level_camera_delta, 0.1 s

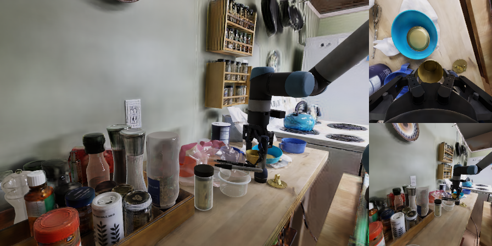R 267 251 703, 0 100 -1, 35 -1 -94, 66. Camera 320, 0 20 98, 100 -1 0

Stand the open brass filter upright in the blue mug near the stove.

R499467501501500501460
